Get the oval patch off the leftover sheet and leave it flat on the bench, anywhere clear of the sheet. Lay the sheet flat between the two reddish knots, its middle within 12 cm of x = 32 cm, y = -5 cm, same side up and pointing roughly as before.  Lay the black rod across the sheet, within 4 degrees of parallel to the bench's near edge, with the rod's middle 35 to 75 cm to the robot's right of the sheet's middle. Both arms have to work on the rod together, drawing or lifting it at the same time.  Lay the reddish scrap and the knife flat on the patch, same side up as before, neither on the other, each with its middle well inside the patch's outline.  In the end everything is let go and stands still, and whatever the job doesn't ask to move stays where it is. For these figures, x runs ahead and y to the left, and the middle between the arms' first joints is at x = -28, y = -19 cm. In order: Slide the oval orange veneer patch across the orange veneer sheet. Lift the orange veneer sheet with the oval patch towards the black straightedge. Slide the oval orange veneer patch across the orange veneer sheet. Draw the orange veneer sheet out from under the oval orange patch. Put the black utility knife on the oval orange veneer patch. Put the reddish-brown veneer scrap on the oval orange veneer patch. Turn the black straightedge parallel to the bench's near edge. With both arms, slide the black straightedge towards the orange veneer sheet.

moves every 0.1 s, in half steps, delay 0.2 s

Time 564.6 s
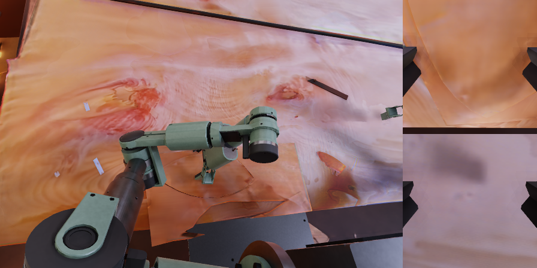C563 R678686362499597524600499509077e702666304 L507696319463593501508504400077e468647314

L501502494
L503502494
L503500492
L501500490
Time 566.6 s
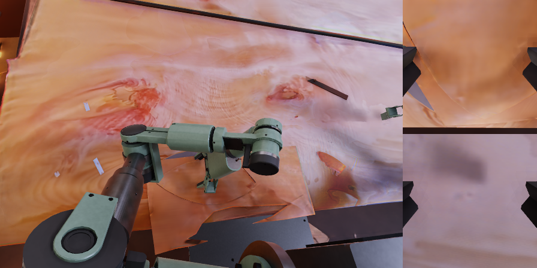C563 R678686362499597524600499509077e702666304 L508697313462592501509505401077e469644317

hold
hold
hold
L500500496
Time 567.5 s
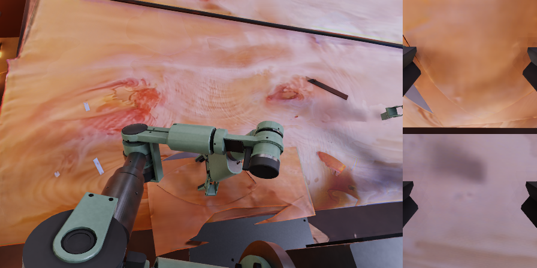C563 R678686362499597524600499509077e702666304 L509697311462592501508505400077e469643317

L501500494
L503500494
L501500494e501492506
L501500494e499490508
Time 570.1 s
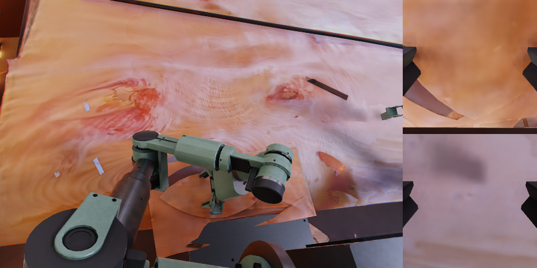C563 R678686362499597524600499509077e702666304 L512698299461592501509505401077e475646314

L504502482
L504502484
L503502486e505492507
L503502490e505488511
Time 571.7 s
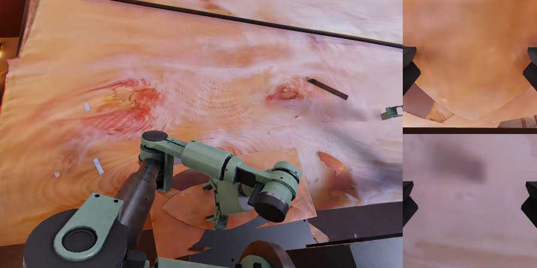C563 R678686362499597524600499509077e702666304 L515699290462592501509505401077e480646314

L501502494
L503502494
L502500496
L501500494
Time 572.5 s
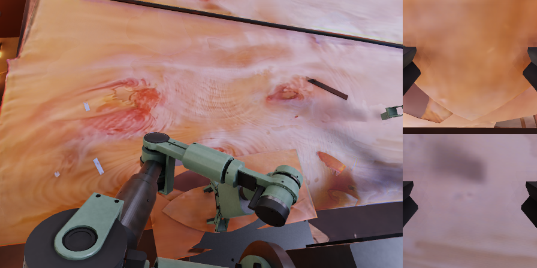C563 R678686362499597524600499509077e702666304 L515699288462592501509505401077e481647313

hold
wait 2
L500492502500500500494
L497486506500500500494
L500486504500500500490
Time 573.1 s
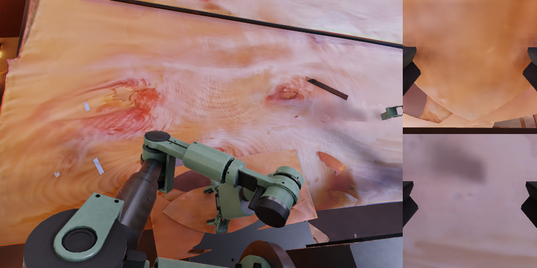C563 R678686362499597524600499509077e702666304 L515699287461592501509505401077e481646314

L500488502502500500494
L500494502
hold
hold
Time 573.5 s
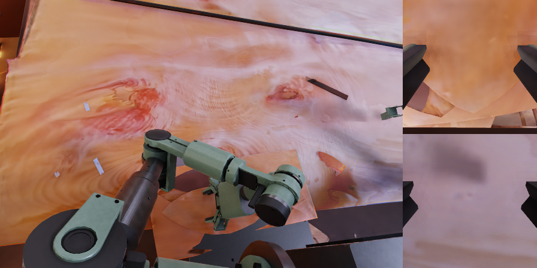C563 R678686362499597524600499509077e702666304 L515697288461592501508505400067e482645315

hold
L506498505500500498500e498502498
L517496514499502490500e491510493
L529492527498504482500e483520486
L534486542500504478500e480526478
L531482553503502474500e475532471
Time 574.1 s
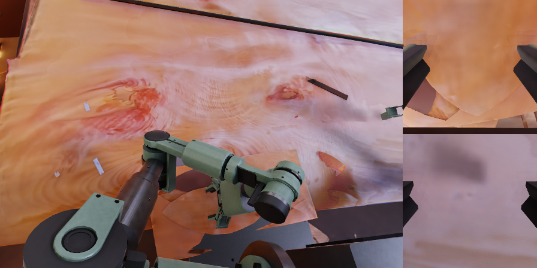C563 R678686362499597524600499509077e702666304 L518696290466594501507504400067e481647313

L521478565505500472500e472536465
L505478571507498475500e470538461
L484480571508494479500e470538459
L467482567508490485500e474534459
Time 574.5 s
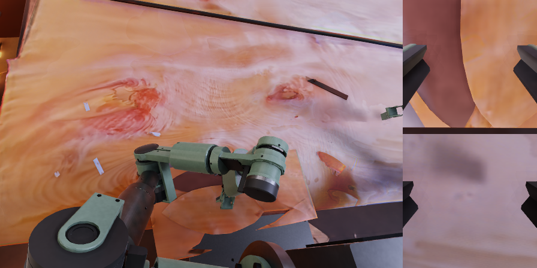C563 R678686362499597524600499509077e702666304 L524692303486599505504506400067e476653307

L456486558507490489500e476530461
L451490545507490493500e479526466
L457496530504492496500e485518474
L472500515502494498500e490510485
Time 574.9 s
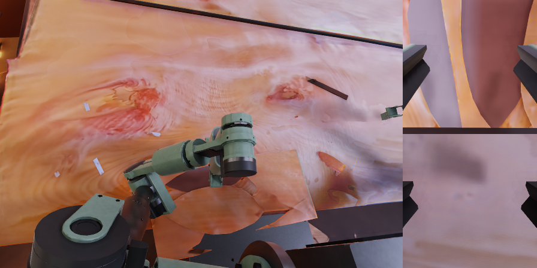C563 R678686362499597524600499509077e702666304 L517688317496599511510511401067e470660299

L489500505e497504494
hold
hold
hold
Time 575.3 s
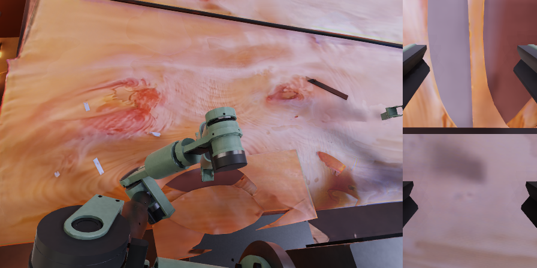C563 R678686362499597524600499509077e702666304 L512687320497599512514512402067e467663296

hold
L496512498500498500500e491504493
L490532495500492498500e472512477
L488536495500492500500e469514473
L494520497e485506486
L498504500
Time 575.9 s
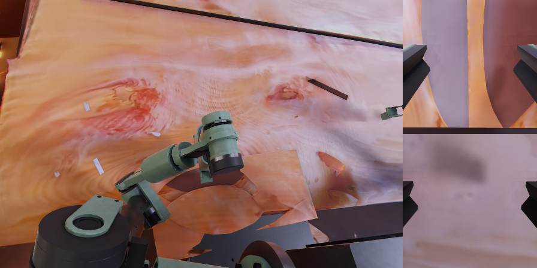C563 R678686362499597524600499509077e702666304 L510691320498599512517512402067e465664293

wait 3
L500502500
L500504500
L500504500
L500504500
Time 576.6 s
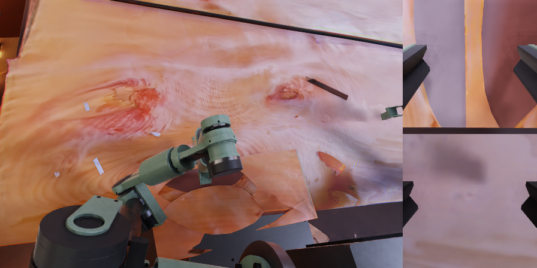C563 R678686362499597524600499509077e702666304 L510693319497599512518513402067e463665292

L500506500
L500506500e485494506
L500504500e485494506
L500504500
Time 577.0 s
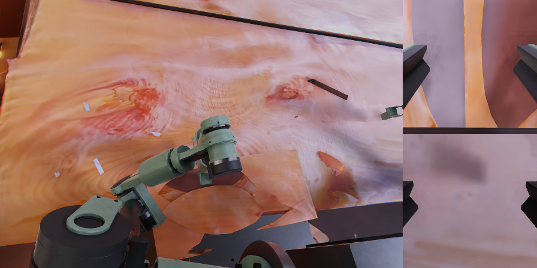C563 R678686362499597524600499509077e702666304 L510694319497599512518513402067e462665292

L500504500
L500504500
hold
hold
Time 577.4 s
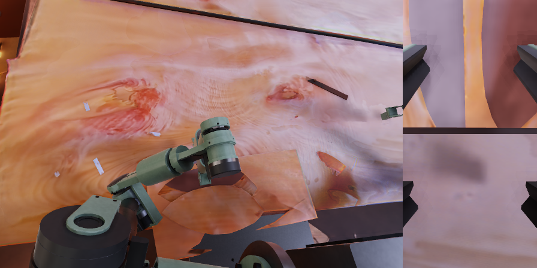C563 R678686362499597524600499509077e702666304 L510695319497599512518513402067e460664292

hold
hold
L500500500500500500460
L500500500500500500460
L500502500500500500460
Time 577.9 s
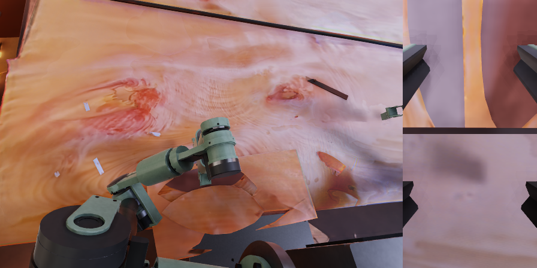C563 R678686362499597524600499509077e702666304 L510695319497599512518513402061e460664292

L500500498498500498474
L497498506502494498491
L498498504
L497496508504494500500
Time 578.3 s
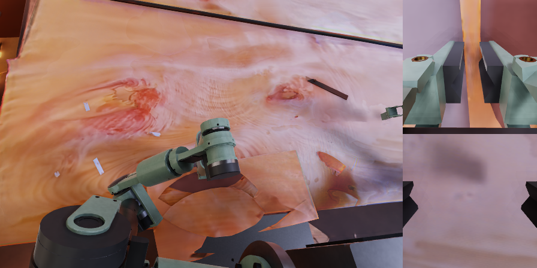C563 R678686362499597524600499509077e702666304 L511695317498599510514511402012e461665292

hold
hold
hold
hold
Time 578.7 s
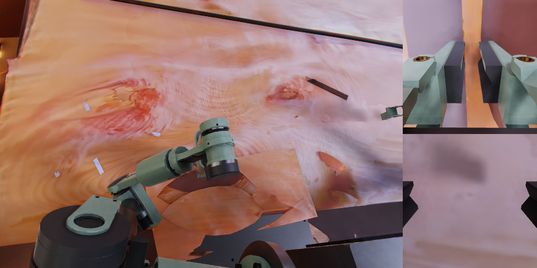C563 R678686362499597524600499509077e702666304 L510694318497599512518512402011e461664292

hold
hold
L498492500
L498486500
L502492500
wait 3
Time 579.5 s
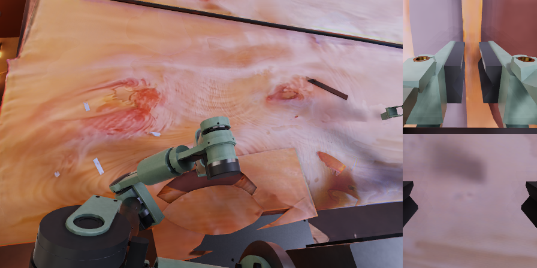C563 R678686362499597524600499509077e702666304 L510693318497599512518513402011e462664293

L499498512
L497498524
L499498528
L497498528
L497498526498502500500
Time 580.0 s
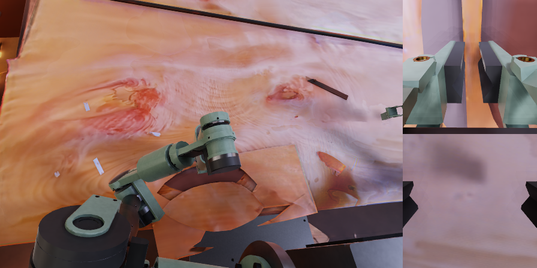C563 R678686362499597524600499509077e702666304 L510692322497599512518513402011e461663295

L497498526
L499498528
L499498528
L497498528e486484521
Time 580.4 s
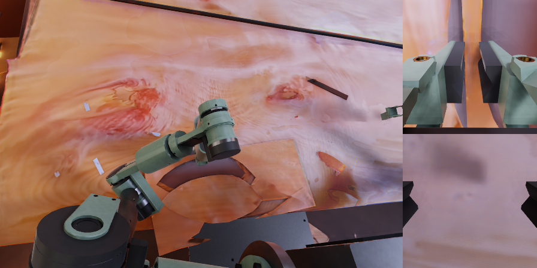C563 R678686362499597524600499509077e702666304 L509692327497599511517512402011e460661298

L497498528e486482521
L497496528
L499496528
L499498526498502500500
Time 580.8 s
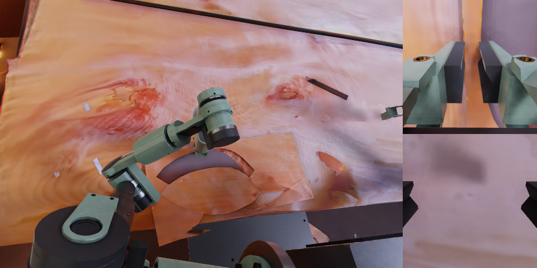C563 R678686362499597524600499509077e702666304 L509691333497599511517512402011e457658302

L497498526
L497498528
L499498528
L499498528
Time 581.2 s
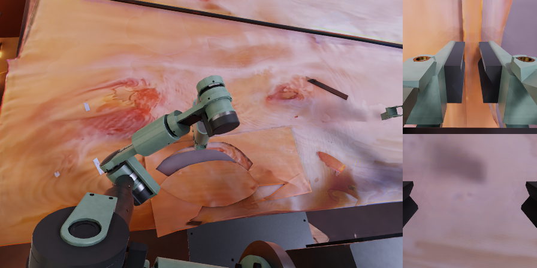C563 R678686362499597524600499509077e702666304 L508691339497599510516511402011e457655305

L497498528
L497496528
L499496528500502500500
L499498526
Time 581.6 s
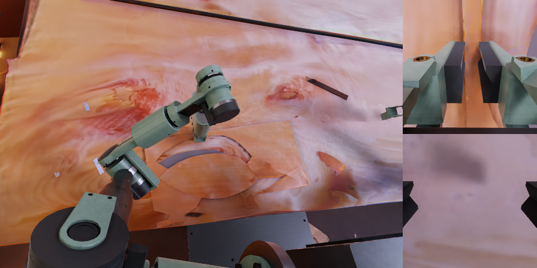C563 R678686362499597524600499509077e702666304 L508691345497599510516511402011e456653307

L497498526
L497498528
L499498528498502500500
L499498528
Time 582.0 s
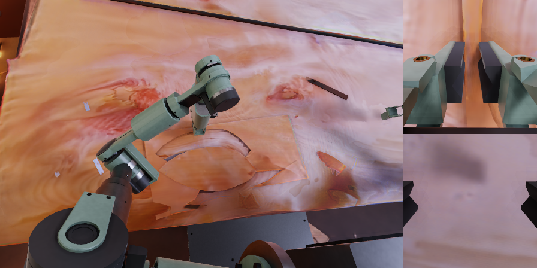C563 R678686362499597524600499509077e702666304 L507690350497599510516511402011e455650310

L497496528
L497496528
L499498528
L499498526
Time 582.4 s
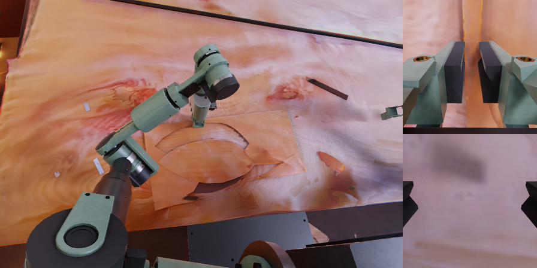C563 R678686362499597524600499509077e702666304 L507690357497600509515510402011e455647313

L499498526
L501498528500502500500
L501498528
L501496528
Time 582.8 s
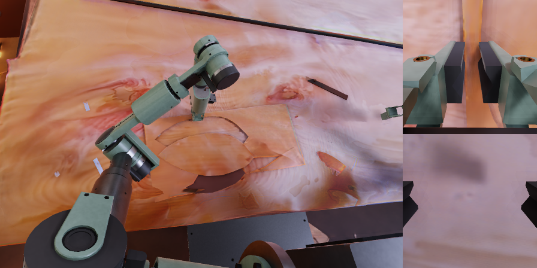C563 R678686362499597524600499509077e702666304 L506690363498600509514510402011e455644315

L501496526
L501498526498502500500
L501498528
L501496526
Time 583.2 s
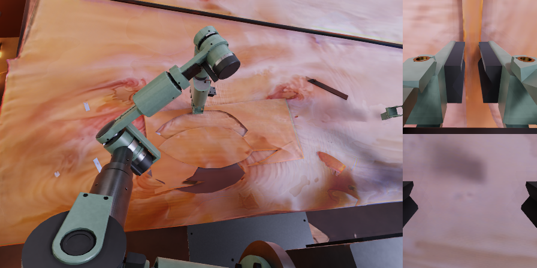C563 R678686362499597524600499509077e702666304 L506689369498600509514509401011e456641318

L510498521
L520500518
L524500517500502500500
L522498516
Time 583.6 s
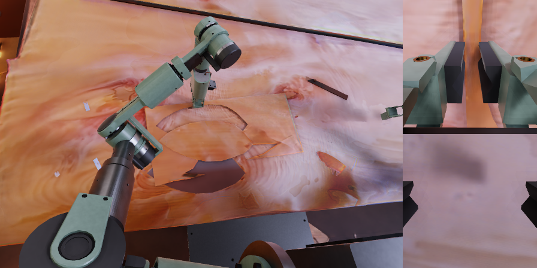C563 R678686362499597524600499509077e702666304 L507689374498600508514509401011e458638321

L522498518500504500500
L522500518
L522498516
L519498514
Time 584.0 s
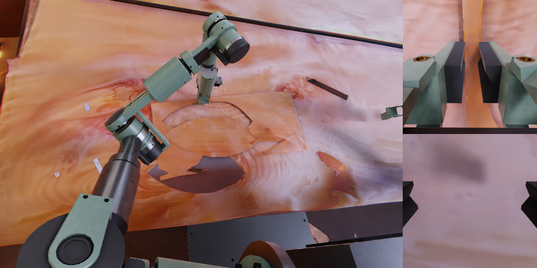C563 R678686362499597524600499509077e702666304 L512689378498600508512509401011e462636323

L521500508498502500500
L528500505
L530500505
L528500505500502500500
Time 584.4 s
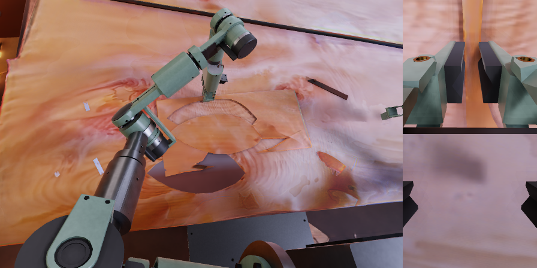C563 R678686362499597524600499509077e702666304 L517689380498600508511508401011e467633325

L526500505
L526500505
L524500503500502500500
L520500502
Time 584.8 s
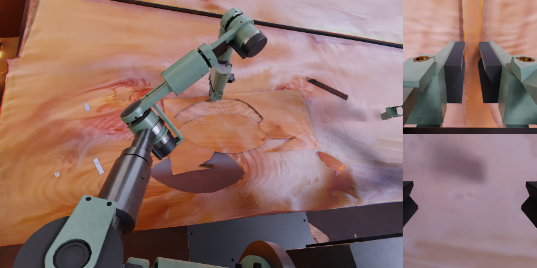C563 R678686362499597524600499509077e702666304 L523689381498600507510507401011e472632326

L518500502
L514500501
L512500503500502500500
L512500503
